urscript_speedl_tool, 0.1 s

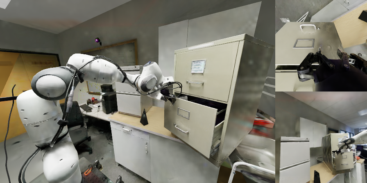R 233 257 653, 49 83 29, -48 -2 87, 65. Camera 639, -1 24 97, 100 5 0

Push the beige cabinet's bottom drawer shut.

speedl(in_tool([-0.099, -0.001, 0.079, -0.01, 0.03, 0.01]), a=5)
rq_move(66)
